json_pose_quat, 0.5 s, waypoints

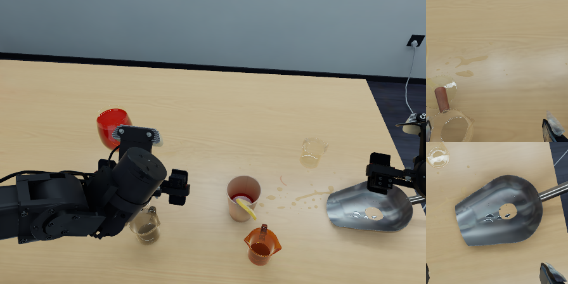R 273 -353 195, 49 -8 -87, -18 -98 -1, 87. L 292 88 159, 82 -5 -57, -7 -100 -1, 87. Camera -30 -55 605, 68 6 -74, 9 -100 0
{"right": {"position": [0.273, -0.353, 0.195], "rotation": [0.020, 0.963, -0.086, 0.254], "gripper": 0.087}, "left": {"position": [0.292, 0.088, 0.159], "rotation": [0.012, 0.886, -0.034, 0.462], "gripper": 0.087}}

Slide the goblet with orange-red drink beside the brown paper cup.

{"right": {"gripper": 0.088}, "left": {"position": [0.303, 0.195, 0.184], "rotation": [0.001, 0.820, -0.001, 0.573]}}
